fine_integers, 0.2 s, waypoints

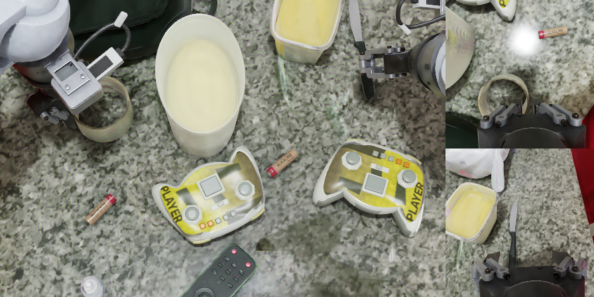R 575 -311 80, 50 -2 -87, -4 -100 0, 89. L 568 136 40, 0 -1 -100, -50 87 -1, 17. Camera 146 1 993, 34 -6 -94, -16 -99 0
57454,-31124,7963,30256,-606,8066,8916,56764,13587,4034,8083,-30347,89,1657

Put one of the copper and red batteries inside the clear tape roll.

57446,-31124,7946,30244,-591,8058,8977,56770,13582,3943,8117,-30362,-11,2162
